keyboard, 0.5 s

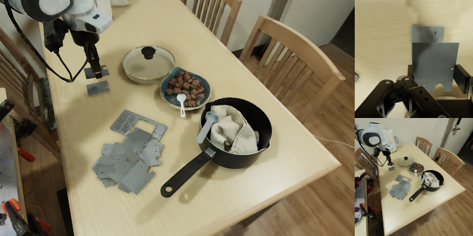R -255 503 591, 0 100 0, -39 0 92, 58. Camera 586, 3 79 61, 100 -4 0

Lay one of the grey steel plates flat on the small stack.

> a8 f52 s3 e1 x12
